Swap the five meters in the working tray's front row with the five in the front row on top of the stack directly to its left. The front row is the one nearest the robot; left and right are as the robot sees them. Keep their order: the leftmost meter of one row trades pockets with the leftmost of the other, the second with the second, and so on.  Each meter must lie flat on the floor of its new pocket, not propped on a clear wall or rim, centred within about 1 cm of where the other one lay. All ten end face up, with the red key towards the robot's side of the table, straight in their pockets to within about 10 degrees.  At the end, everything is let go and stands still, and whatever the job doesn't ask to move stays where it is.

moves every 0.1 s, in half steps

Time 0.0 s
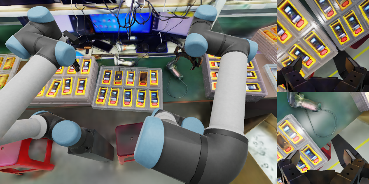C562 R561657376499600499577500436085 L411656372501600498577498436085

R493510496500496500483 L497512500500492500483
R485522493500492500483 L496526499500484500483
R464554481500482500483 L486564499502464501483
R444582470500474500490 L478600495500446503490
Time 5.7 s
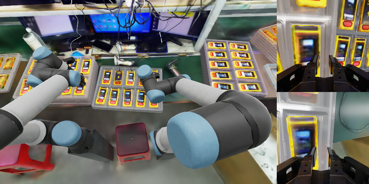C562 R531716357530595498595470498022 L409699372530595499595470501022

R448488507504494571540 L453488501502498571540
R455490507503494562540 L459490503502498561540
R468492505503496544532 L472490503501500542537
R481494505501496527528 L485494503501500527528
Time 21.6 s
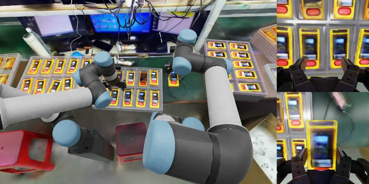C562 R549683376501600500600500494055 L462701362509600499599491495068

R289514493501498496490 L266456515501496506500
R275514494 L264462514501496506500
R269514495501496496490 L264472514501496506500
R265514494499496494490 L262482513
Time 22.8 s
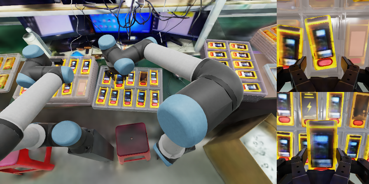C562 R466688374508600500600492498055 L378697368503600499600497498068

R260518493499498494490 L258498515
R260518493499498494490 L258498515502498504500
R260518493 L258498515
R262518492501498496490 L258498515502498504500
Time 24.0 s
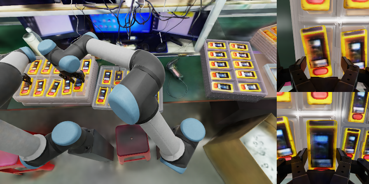C562 R405693372512599501599488500055 L317698372501600500600499499068

R493502502 L487494500
R496502502 L492494501
L493494499
L494496501
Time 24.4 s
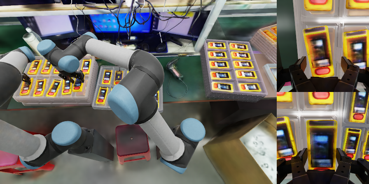C562 R404693373512599501599488500055 L316697372500600500600500499068

hold
hold
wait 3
R500510500
R500520500500498500490
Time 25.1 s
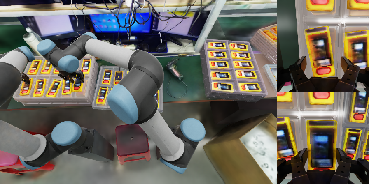C562 R404693373512599501599488500055 L316697372500600500600500499068

R500534500
R501546498498496499490
R501552498
R501556498
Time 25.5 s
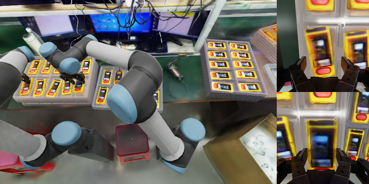C562 R404697373512599501599488500055 L316697372500600500600500499068

R501550498
R501542498
R501530498
R501520498
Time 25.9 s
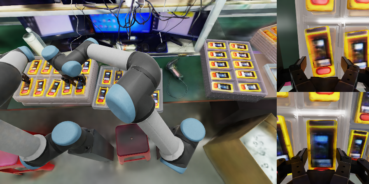C562 R404702373512599500599488501055 L316697372500600500600500499068

R501512498
R501508498
R501504498500500500514
R501502498500500500513
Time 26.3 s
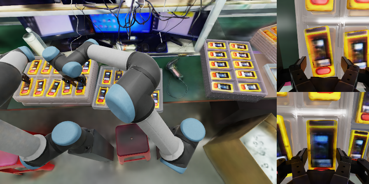C562 R404703373512599500599488501055 L316697372500600500600500499068

R500488500500500500513
R500476500500500500513
R500468500500500500505
R499460502
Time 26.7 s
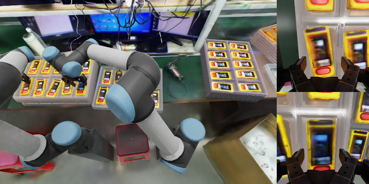C562 R404703372513599500599487501068 L316697372500600500600500499068

R506456499
R513456497502502504500
R544458490502506507500
R573460480501510508500
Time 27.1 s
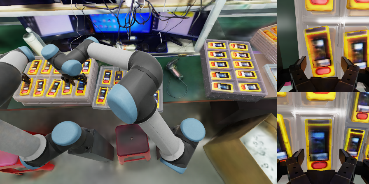C562 R406699372512599500599488501068 L316697372500600500600500499068

R615468470501512511500
R647476459503516513500
R656502457501516514500
R656528457503518515500
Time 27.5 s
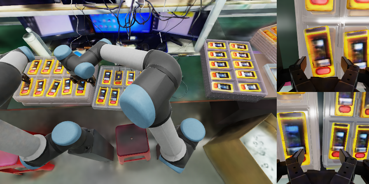C562 R422698367508600500600492495068 L316697372500600500600500499068

R629560466501518514500
R600584473501516514500
R569580482501514511500
R546568488502512510500
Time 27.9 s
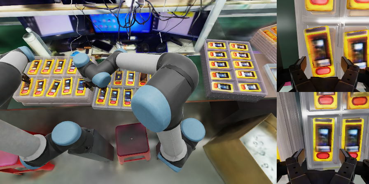C562 R435707363503600500599497489068 L316697372500600500600500499068

R526544493502508507500
R514522499502506504500
R507508501
hold
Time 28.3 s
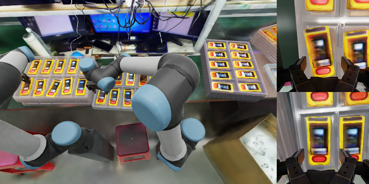C562 R438712363501600500599499487068 L316697372500600500600500499068

R500496503
R500494503
R500494503
R500494503
R500494503
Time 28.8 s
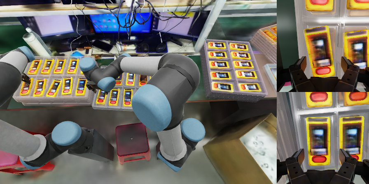C562 R438712363501600500599500486068 L316697372500600500600500499068

hold
hold
hold
hold
hold
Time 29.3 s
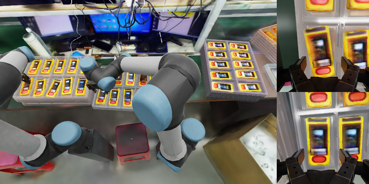C562 R438711363500600500599500486068 L316697372500600500600500499068

R493502505501498508460 L495500496500498510460
R487504510502498520460 L489500491499498520460
R476506519504494539460 L477498484500496538460
R466510529506494556490 L466496475499496556490
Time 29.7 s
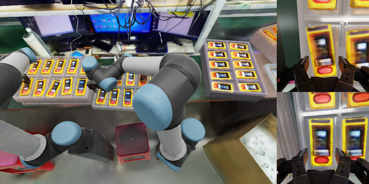C562 R436711364493600501599507487046 L315698371493600499600507500050

R457512537508492569468 L456494469500496570464
R453512542509492577483 L449492464500496580479
R453514542510492570494 L449492464500496572494
R458516538508492560494 L453490466501496562494
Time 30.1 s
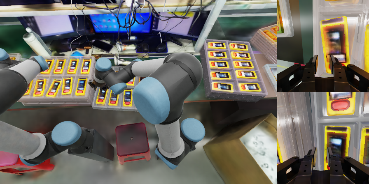C562 R430713369464593504593537490022 L309698367464593498593536501023

R466526526506494541500 L462500474501496542500
R473532517503496525500 L470510483501498527500
R481536508501498514500 L476516491501498514500
R485536503501498506500 L483522496501500508500
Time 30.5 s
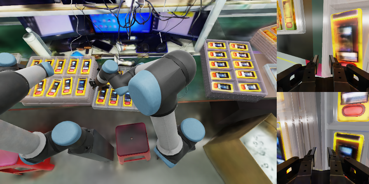C562 R426715372451587505587549493022 L305699365451587498587549503022

R490534500 L487524497
R493534499 L490524497
R496528499 L493520496
R497522497 L495514496
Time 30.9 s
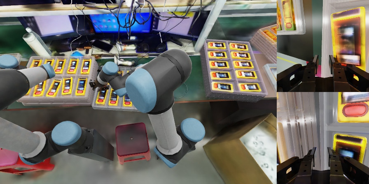C562 R426718372450587505586550493022 L304701365450587499586550502022

R504516498 L504510498
R511510496 L513506497
R518508497 L523504498
R525508495 L531502497
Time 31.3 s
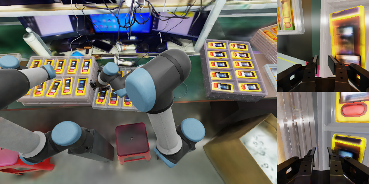C562 R426719372450587505586550493022 L305702365450586498586550503022

R524506496 L528500497
R518504497 L523500498
R513494497 L515490497
R508484496 L511480499
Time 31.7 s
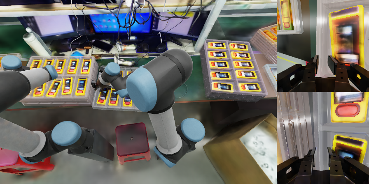C562 R429719372450587505586550493022 L307702365449586499586551503022

R512474492498502490500 L514478501499500489500
R516466487497502482500 L516476508501498480500
R526466475495504462500 L526476519503496461500
R533466465493504445500 L531478528504492444500
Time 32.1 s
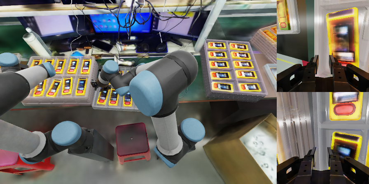C562 R430716371457590504590543491022 L309700366457590498590543503022

R541470456492506431518 L539478534506490430518
R546472453494506422518 L541480538506490423518
R542478454494506428540 L538482536506490430540
R537482461495504439540 L532486531505492440540
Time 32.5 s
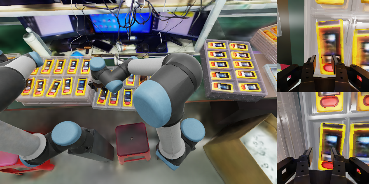C562 R435713366485599501598515488038 L315698370485599498599515507035

R526486472497502456532 L521488522504494457537
R517492483499500473528 L511492514503496474528
R508498491499500486514 L505494507503498487519
R504502495499500492505 L500494503502498494506
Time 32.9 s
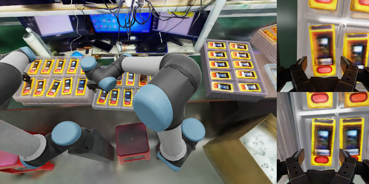C562 R438711363499600500599501487068 L317698372499600499600501509067

R500504497 L499496502
R500504497 L496496502
R498504499 L496496502
L497498500
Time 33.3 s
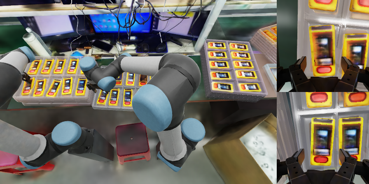C562 R438711363501600500599499487067 L317697372500600500600500509068

hold
hold
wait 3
R502502501500500503495 L500502500500500500494
R502504501500502503495 L500504500500500500494
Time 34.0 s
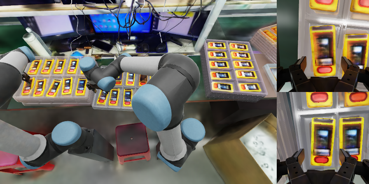C562 R438712363501600500599499487067 L317697372500600500600500510068

R503506500499502502495 L502506501500500500494
R503506500 L502508501
R503508500 L503508500
R503508500500504500500 L503510500498498499500
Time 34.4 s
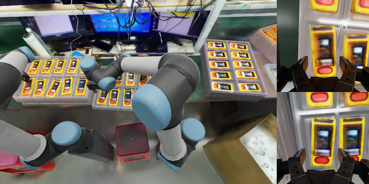C562 R438712363500600500599500487063 L316697372500600501600500510062

R504510501 L504510498
R504510501 L504512498
R504510501 L504510498
R506510499 L504510498
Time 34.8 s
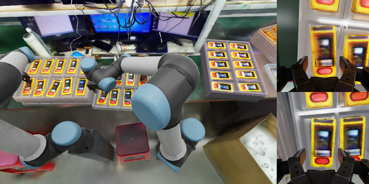C562 R438713363500600500599501485063 L316698372500600500599500511062

R506510499 L503510500
R506510499 L503512500
R504512501500502500500 L503512500
R504512501 L504512498
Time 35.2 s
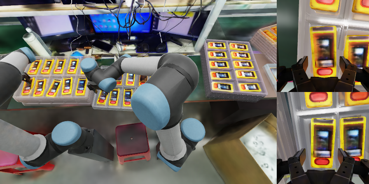C562 R438714363499600500599501485063 L316699372500600500599500511062

R503512500 L504512498
R503512500498504499500 L504512498498498499500
R504512498 L504512498
R504510498 L504510498
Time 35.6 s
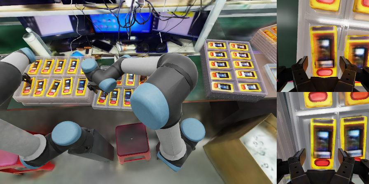C562 R438715363499600500599501484063 L316700372500600500599500511062

R504510498 L504510498
R503510500 L504510498
R503510500 L504512498
R503510500 L503512500
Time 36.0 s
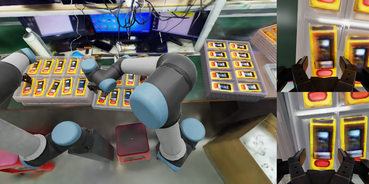C562 R438715363500600500599500484063 L316700372500600500599500512062

R503510500 L503510500
R506512499 L503510500
R506512499 L503510500
R506512499 L503510500
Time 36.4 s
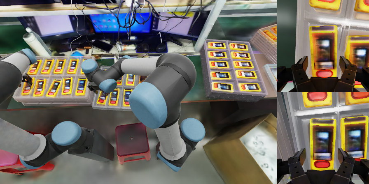C562 R438716363500600500599500484063 L316701372500600500599500512062

R504510498 L503508500
R503510500 L503508500
R503510500 L503508500
R503510500 L503508500
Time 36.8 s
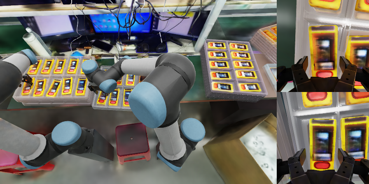C562 R438717363500600500599500484063 L316702372500600500599500512062

R504512498 L503510500
R504512498 L503510500
R504512498 L503510500
R504512498 L502508501
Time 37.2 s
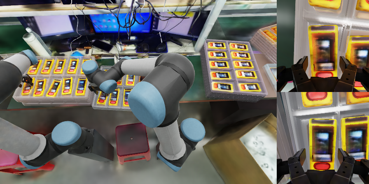C562 R438718363500600500599500484063 L317703372500600500599500512062

R504512498 L502508501
R504510498 L502506501
R504510498 L502506501
R503510500 L503504500
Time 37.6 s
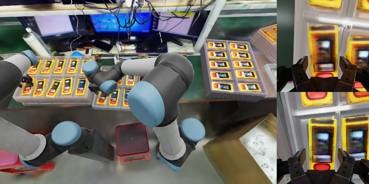C562 R438719363500600500599500484063 L316704372500600500599500512062

R503510500 L503504500
R503510500 L503504500
R504512498 L503504500
R504512498 L502504501
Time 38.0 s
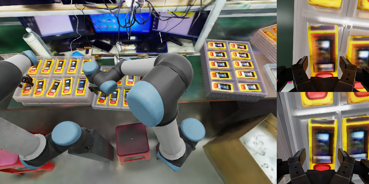C562 R438720363500600500599500484063 L317704372500600500599500512062

R504512498 L502504501
R504512498
R504510498
R504510498 L500502500
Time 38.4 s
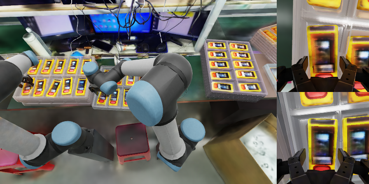C562 R438721363500600500599500484063 L317705372500600500599500511062

R503510500
R503510500 L500502500
R503510500 L500502500
R504508498 L500504500
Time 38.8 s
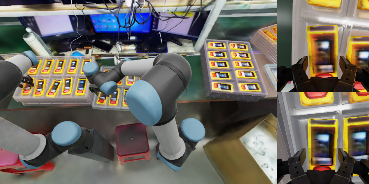C562 R438722363500600500599500484063 L317705372500600500599500511062

R504508498 L500504500
R500500500 L500500500
hold
L501498498
L501496498
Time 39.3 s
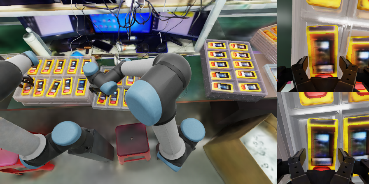C562 R438722363500600500599500483063 L317705372500600500599500511062

L501494498
L501494498
R500502500 L501494498
R503504500 L501494498
R503504500 L501494498
R503504500 L501496498
R503504500
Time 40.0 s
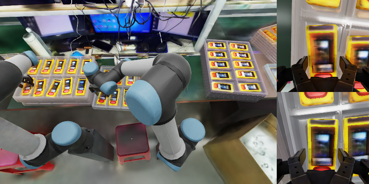C562 R438722364500600500599500483063 L317705372501600499599500512062

R503506500
R503506500
R501506498
R501506498
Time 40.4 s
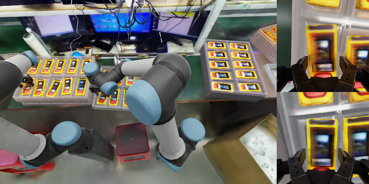C562 R438723364500600500599500483063 L317704372500600500599500512062

R501506498
R500500500
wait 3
L499500502
L497502500
L497502500
L497504500
R497500500 L496506499
